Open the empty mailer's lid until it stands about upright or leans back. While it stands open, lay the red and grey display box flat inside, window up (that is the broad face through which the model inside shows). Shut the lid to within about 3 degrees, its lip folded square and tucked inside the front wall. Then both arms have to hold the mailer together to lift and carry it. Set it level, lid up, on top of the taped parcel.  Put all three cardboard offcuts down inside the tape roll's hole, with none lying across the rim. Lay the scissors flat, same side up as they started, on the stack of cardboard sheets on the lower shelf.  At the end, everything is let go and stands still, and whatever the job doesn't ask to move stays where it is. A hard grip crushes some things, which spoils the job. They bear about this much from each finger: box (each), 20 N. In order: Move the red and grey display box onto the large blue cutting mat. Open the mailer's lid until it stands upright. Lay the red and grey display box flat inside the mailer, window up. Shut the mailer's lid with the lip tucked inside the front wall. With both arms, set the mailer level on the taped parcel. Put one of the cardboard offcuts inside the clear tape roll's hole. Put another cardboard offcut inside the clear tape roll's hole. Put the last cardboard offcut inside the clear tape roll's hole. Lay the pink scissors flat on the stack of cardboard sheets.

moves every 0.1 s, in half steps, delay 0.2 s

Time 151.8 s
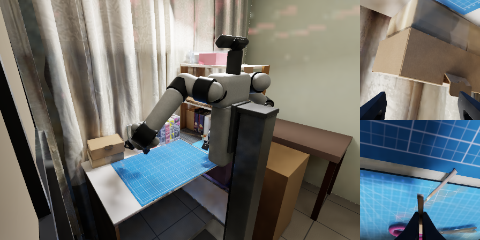C520 R557655528514596522421497561003e626566507 L416630498430557544460520410061e467566396

R501494486e493486513
R498498496
hold
R502502496
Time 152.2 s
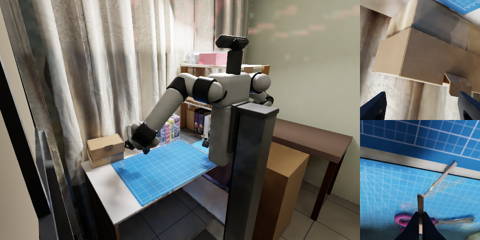C520 R558652527515597521421499561003e626562509 L416630498430557544460520410061e467566396

R502502496
hold
hold
hold
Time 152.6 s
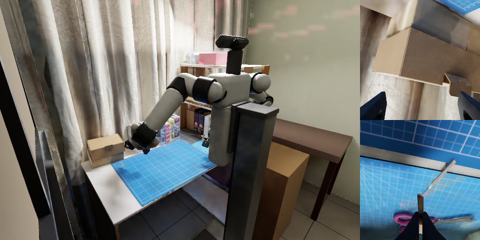C520 R558653526515597520421500562003e626562509 L416630498430557544460520410061e467566396

R499500508502506502498
R499498516505512506498
R499496534509524511498
R496494547511532515498
R496496547511534515498e492508503
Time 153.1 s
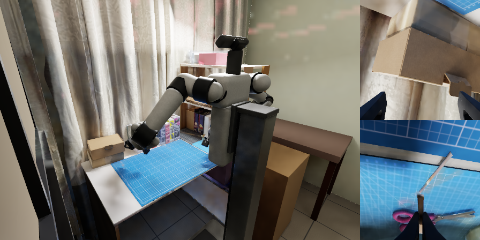C520 R558652531514596523427494568003e626562509 L416630498430557544460520410061e467566396

R498498542511534515498e490512501
R497494551511534515498
R491490557514534517498
R496498547511534515498
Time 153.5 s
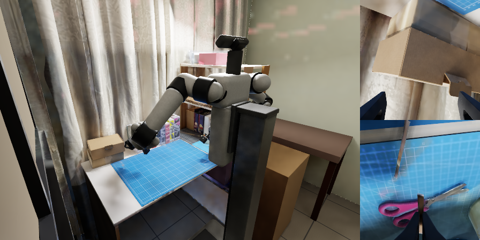C520 R558650542510595529447480582003e625565509 L416630498430557544460520410061e467566396

R499506536509534515498
R498500542512534517498
R498498544512534517498
R498502542510536517498
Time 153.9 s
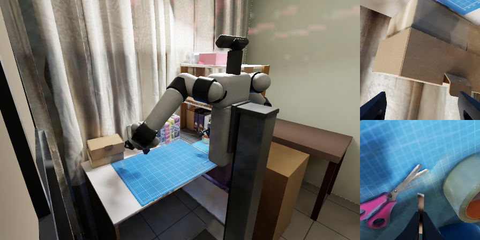C520 R557648554507593537471466589003e623571506 L416630498430557544460520410061e467566396

R498502540510536517498
R496500543510536517498
R496500543510534517498
R496500545510534517498
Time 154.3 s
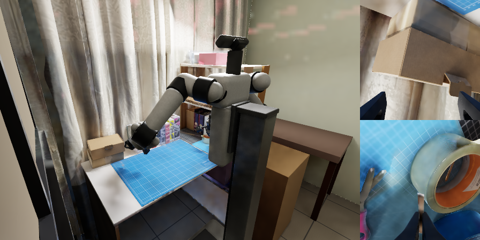C520 R557647565506590544498456590003e618580501 L416630498430557544460520410061e467566396

R495500539509532515498
R496504522505522510498
R494502519505518510498
R496494526507518509498
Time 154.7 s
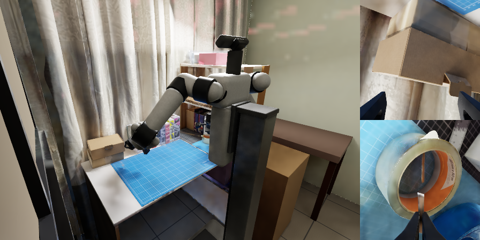C520 R557647572508587548519452585002e611587497 L416630498430557544460520410061e467566396

R496494524505516508498
R496496518503512508498
R498496518505512506498e472520482
R497498510502506504498e476516484
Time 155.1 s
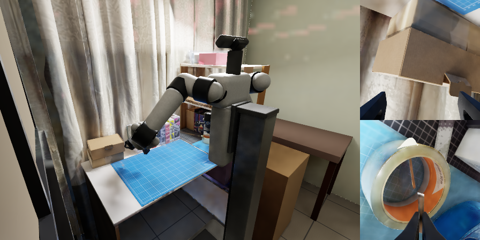C520 R557646577509585551532449580002e606591495 L416630498430557544460520410061e467566396

R494502505500506504498
R497500510503508506498
R499500514505510506498
R499498510502506504498
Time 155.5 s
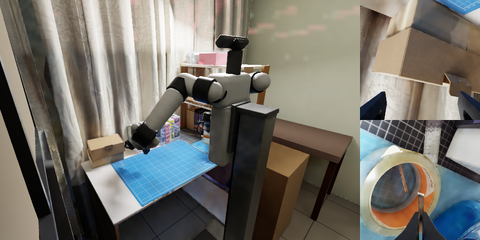C520 R557646579509585551537449578002e603593493 L416630498430557544460520410061e467566396

hold
hold
hold
hold
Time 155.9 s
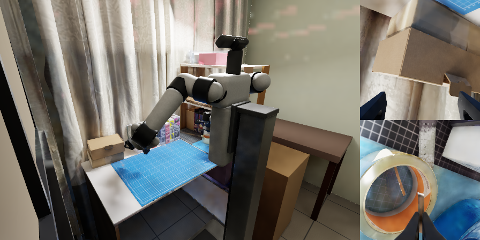C520 R557646580509585552540449576002e601594493 L416630498430557544460520410061e467566396

hold
R500504504498496496498
R502508504495492490498
R505516506490486483498
R511522507488482477498
R515530513490484481498
R509532513495488486498
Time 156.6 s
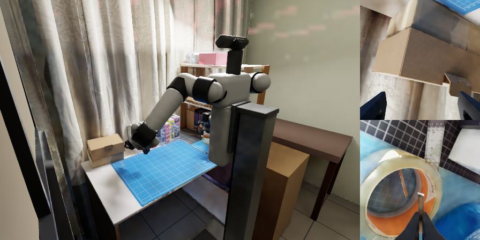C520 R557650581514587547529451582003e601591497 L416630498430557544460520410061e467566396

R504524504497494494498e488506495
R498522500e485512487
R496526498
R501532494
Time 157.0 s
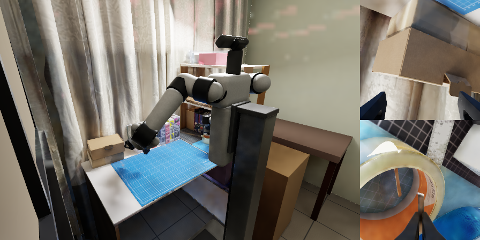C520 R559653584516587547522450584003e600590500 L416630498430557544460520410061e467566396

R506526495
R502520498
R504516496
R501518494
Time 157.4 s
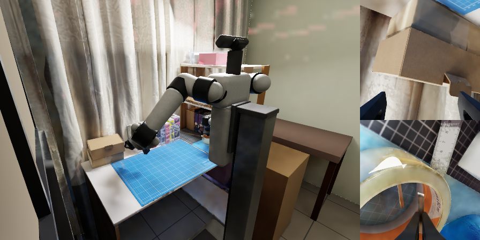C520 R559657585516587547521450584003e597591498 L416630498430557544460520410061e467566396

R502520496
R501522494
R502514496498500500514
R502508496498500500512
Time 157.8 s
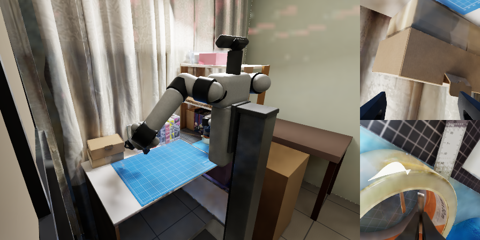C520 R559660585517587547521450584003e597592498 L416630498430557544460520410061e467566396

R500506496498500500509
R500506496
R499506494
R499504494
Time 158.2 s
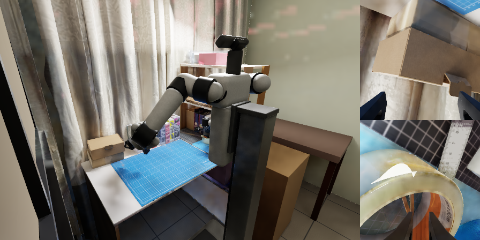C520 R560661584517587546521451584013e596592498 L416630498430557544460520410061e467566396

R500502496
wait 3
R498488498
R497478494
R495452490
R501438486
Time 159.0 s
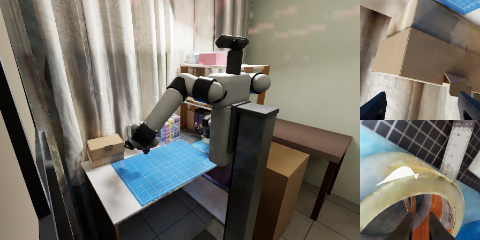C520 R558659584515587546522452585013e598591498 L416630498430557544460520410061e467566396

R500442474501492494500
R498454460501486488500
R493474444499480486500
R492486438499476484500
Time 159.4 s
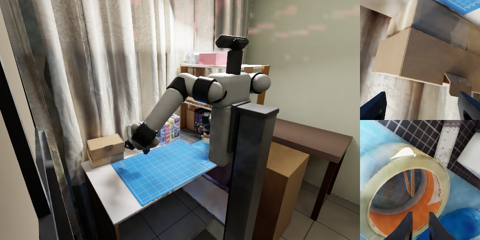C520 R556649577515588546516452586013e604587501 L416630498430557544460520410061e467566396

R496488454501480488500
R496492452499482488500e520486502
R491490447497478488500e516484505
R489498449495482490500
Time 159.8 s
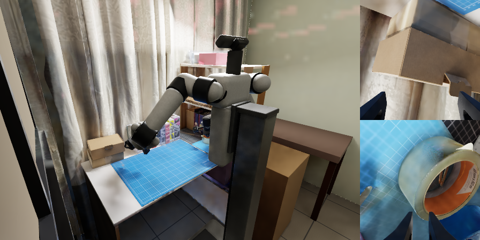C520 R554648566517587547498453588013e610583503 L416630498430557544460520410061e467566396

R498500452491484491500
R493494450489482491500
R495492466493486495500e510492499
R497500468490488497500e513502489
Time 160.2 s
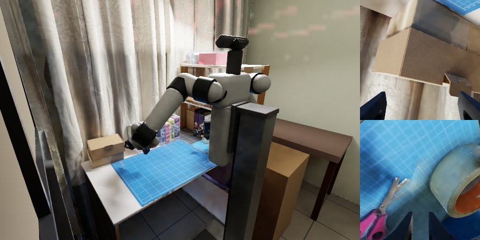C520 R552650552516590541482462591013e613580504 L416630498430557544460520410061e467566396

R498510454480486498500
R500526432468486497506
R503526440470488499506
R503516462480492500500
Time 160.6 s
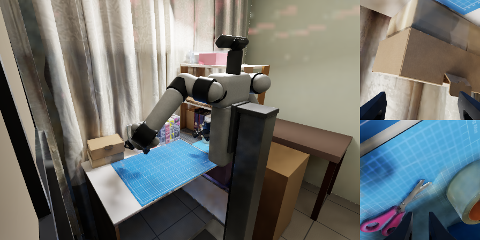C520 R551651544514594531473474593015e615578504 L416630498430557544460520410061e467566396

R503512470482494500500
R504510474482496500500
R504510476486496499500
R504510478488496499500
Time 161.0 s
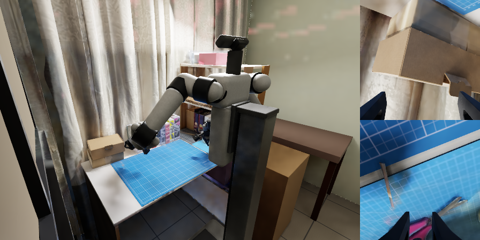C520 R551654536512598517468487594018e617578504 L416630498430557544460520410061e467566396

R502508482488496499500
R503502490492498499500
R501502490494498499500
R501504486492498501500
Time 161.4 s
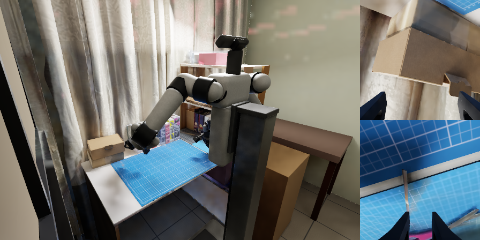C520 R551655533513599511465494594018e618578503 L416630498430557544460520410061e467566396

R501506484492498501500
R503504490494498499500e499490510
R503502494e499488512
R501498506
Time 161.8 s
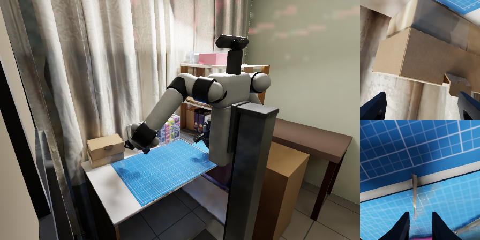C520 R551657529512599504464500593018e618577503 L416630498430557544460520410061e467566396

R501496512
R503498508
R503498508
R503498506
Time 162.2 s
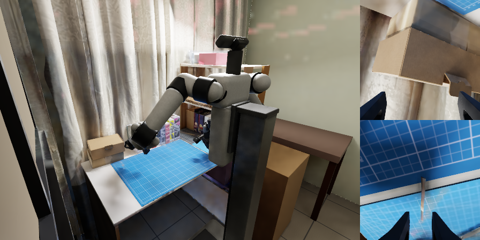C520 R551657529513599504463501593018e618576504 L416630498430557544460520410061e467566396

R500500504
hold
hold
hold
hold
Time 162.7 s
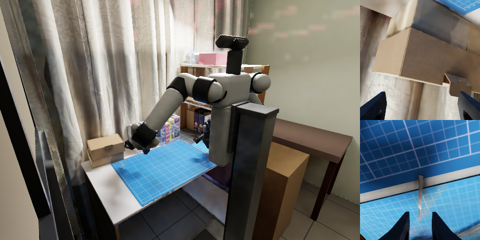C520 R551657530513599505463500593018e618576504 L416630498430557544460520410061e467566396

R500508498
R500514498
R500532496
R495544494
R495550488
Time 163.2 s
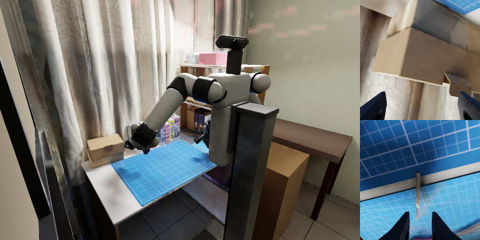C520 R552659531514599507464499593018e617577504 L416630498430557544460520410061e467566396

R497546488
R495532490
R497520492
R497510494498502502492
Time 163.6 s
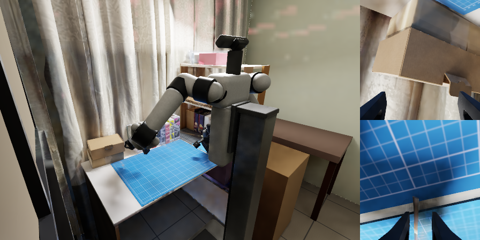C520 R551667531514599507464499593018e615581501 L416630498430557544460520410061e467566396

R499506494498502502492
R501504492498500500490
R499504492498500500492
R499502494498500500495
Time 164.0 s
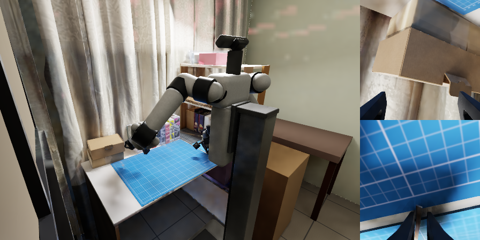C520 R551668531513599507464498593005e615582500 L416630498430557544460520410061e467566396

R500502496
R499504494
R499502494
R500494496
R502486496
R502464498
R502446500
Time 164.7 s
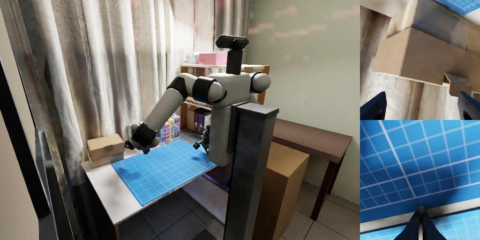C520 R550667530512599506464499593003e615581500 L416630498430557544460520410061e467566396

R504440504
R501434516
R501450512
R503466510
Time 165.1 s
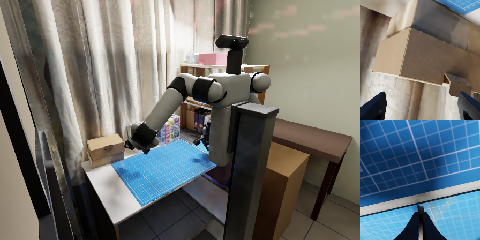C520 R551657528512599504465501593003e617578503 L416630498430557544460520410061e467566396

R503482508e500480518
R501490506e499486514
R499492510
R499494508
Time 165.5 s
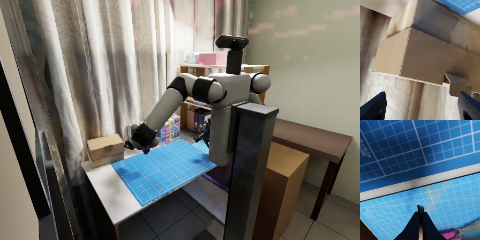C520 R551654528513599504464501593003e618574506 L416630498430557544460520410061e467566396

R501496506
R501496506
R501496506
R500498504
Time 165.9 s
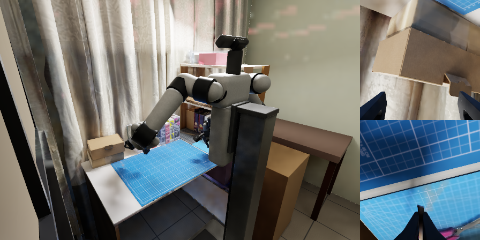C520 R551653529513599505464500593003e618574507 L416630498430557544460520410061e467566396

hold
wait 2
R501498508502504504498
R502496518507508505498
R503492536513516511498
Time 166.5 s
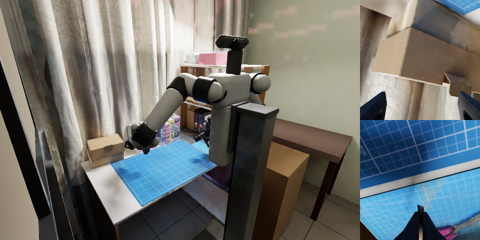C520 R551653530512599506465499594003e618574506 L416630498430557544460520410061e467566396

R504494542515522513498
R506494546517526514498
R504496542516526517498
R500494542516526519498
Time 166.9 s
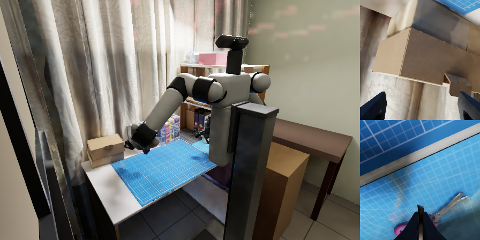C520 R552650541506598517479484596003e620576503 L416630498430557544460520410061e467566396

R502496540516526517498
R502496542518526516498
R502496544518526518498
R504496546518526518498
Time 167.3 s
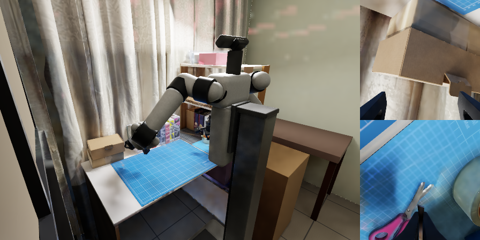C520 R552648552499595531499469595003e620583495 L416630498430557544460520410061e467566396

R502496544516524517498
R502498544516524517498
R502498548518526516498e451546442
R504498546518526516498e445542447
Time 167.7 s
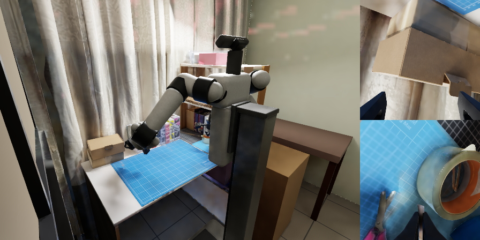C520 R553645563494589545520457588003e614591486 L416630498430557544460520410061e467566396

R506500542515524515498
R505500530511516511498
R502502522507512509498
R504500522507512507498
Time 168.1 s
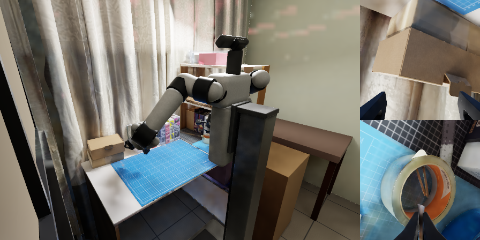C520 R553643572493583556537450578003e606597479 L416630498430557544460520410061e467566396

R504500522507512507498
R500500518507508507498
R502498518507506505498
R503500512504504504498
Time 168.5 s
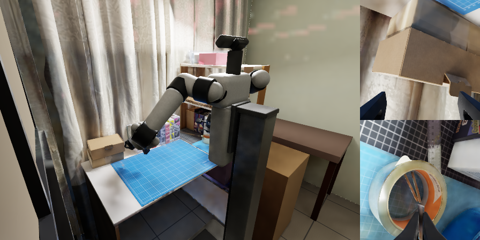C520 R554643576494579561545448573003e601599477 L416630498430557544460520410061e467566396

R501500512502506504498
R501498516504506504498
R502496518505508506498
R501498512504504504498
